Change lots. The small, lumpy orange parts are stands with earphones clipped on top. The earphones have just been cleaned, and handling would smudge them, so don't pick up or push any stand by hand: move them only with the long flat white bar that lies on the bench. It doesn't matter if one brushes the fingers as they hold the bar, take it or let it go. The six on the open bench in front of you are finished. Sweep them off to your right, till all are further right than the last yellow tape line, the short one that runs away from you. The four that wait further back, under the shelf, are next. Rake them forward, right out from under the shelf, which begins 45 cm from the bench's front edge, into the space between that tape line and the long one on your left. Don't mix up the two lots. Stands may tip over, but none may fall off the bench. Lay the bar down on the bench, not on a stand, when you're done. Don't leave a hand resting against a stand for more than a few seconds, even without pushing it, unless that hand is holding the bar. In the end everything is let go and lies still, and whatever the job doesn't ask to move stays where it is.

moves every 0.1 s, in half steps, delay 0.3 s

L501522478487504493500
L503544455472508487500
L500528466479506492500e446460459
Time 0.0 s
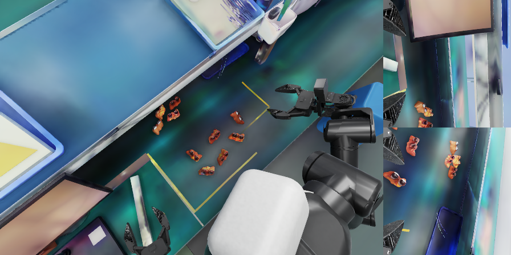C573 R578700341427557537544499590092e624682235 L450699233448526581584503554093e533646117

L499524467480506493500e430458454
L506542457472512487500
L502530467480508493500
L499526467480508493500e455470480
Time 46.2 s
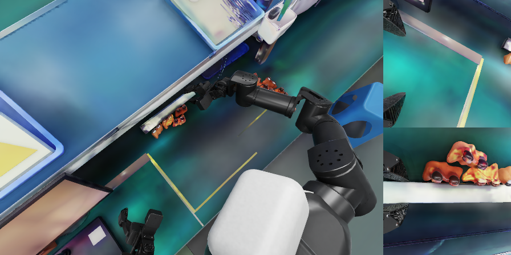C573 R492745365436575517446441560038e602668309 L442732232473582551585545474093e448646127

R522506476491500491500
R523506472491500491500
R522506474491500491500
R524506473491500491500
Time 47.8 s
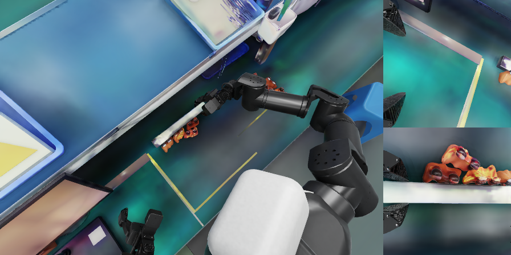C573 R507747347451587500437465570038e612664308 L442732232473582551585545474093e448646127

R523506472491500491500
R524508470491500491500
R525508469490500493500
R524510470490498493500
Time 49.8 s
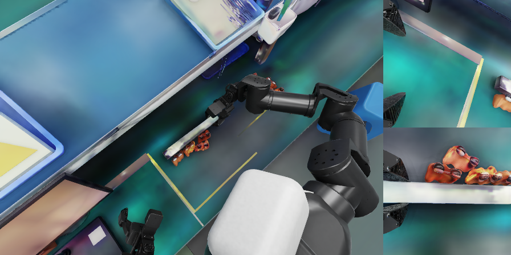C573 R521748332467592480435493576038e616661308 L442732232473582551585545474093e448646127

R498502503497502498500
R498502503494504498500
R496502505
R498502506497504498500
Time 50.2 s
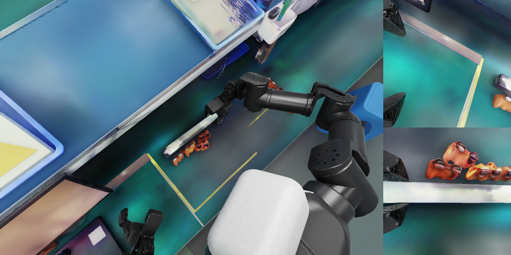C573 R521748334468593480436495577038e614661309 L442732232473582551585545474093e448646127

R497502508
R497504508497502498500
R498504506
R496504505498502499500
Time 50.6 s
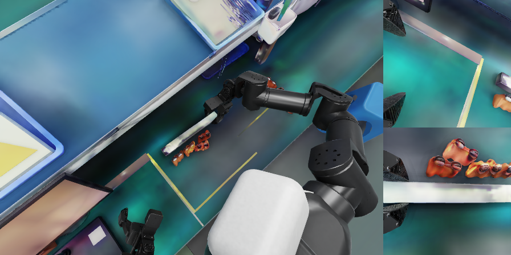C573 R520748335469592478438498579038e612662309 L442732232473582551585545474093e448646127

R498502506497504498500
R498502503
hold
hold
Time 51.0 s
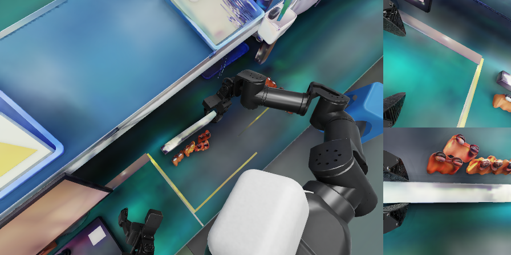C573 R520749336470592477439500579038e611663310 L442732232473582551585545474093e448646127

hold
hold
R501500498500500500518
R501500498500500500518
R501500498500500500515
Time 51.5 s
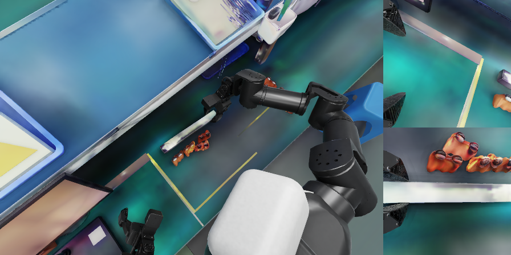C573 R519749337470592477440500580038e610663310 L442732232473582551585545474093e448646127

R502502501500500500506
hold
hold
hold
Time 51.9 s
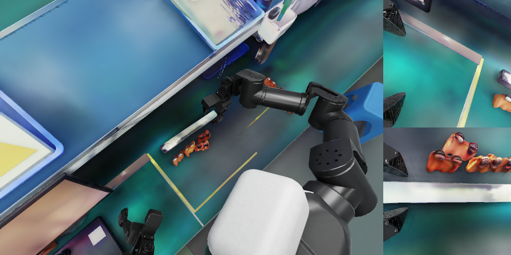C573 R519749337470592477440500580055e610663310 L442732232473582551585545474093e448646127

hold
R503488502
R508478506
R510472510
R510472510
R509470509
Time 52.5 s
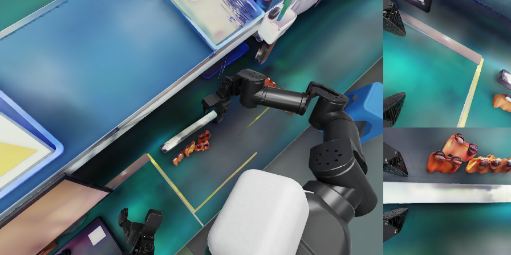C573 R520747337470592477440500580055e611662310 L442732232473582551585545474093e448646127

R510470510
R509470511
R507476510
R508476506500500500537
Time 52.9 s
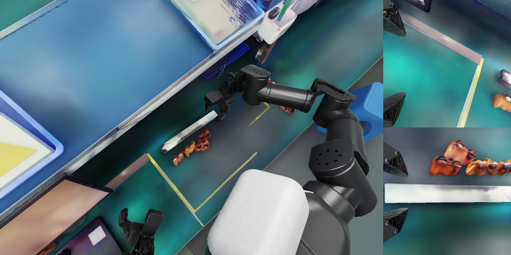C573 R522742338470592476440501580055e613659311 L442732232473582551585545474093e448646127

R512474504500500500537
R514470505502500501528
R515472503500500500511
R516474502
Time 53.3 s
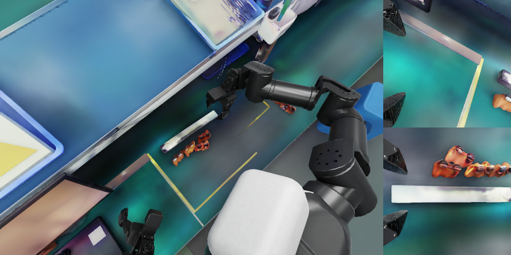C573 R524737339470592476439500580081e615656311 L442732232473582551585545474093e448646127

R513474502
R515474503
R512480501
R509490501
